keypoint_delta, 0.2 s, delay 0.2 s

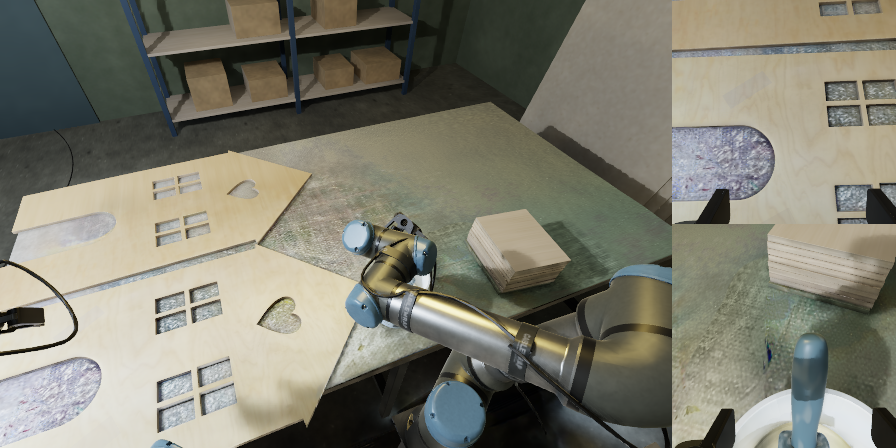R 217 783 622, 57 72 40, 58 -1 -82, 87. L -590 591 304, -18 87 45, 94 2 33, 88. Camera 1016, 0 72 69, 100 0 0

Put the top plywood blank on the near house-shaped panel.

R478436485497501504502501497
